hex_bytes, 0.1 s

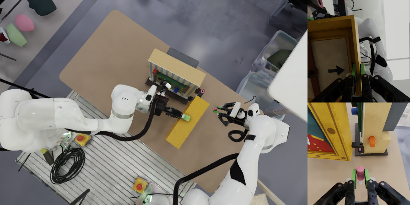R 338 1100 112, -70 62 37, 47 0 88, 16. L 143 906 55, 93 0 -36, -1 -100 0, 7. Camera 1267, 0 99 14, 100 0 0

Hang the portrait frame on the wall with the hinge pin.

800800800800800800FFF7F97EA8008187FF7FAFFF
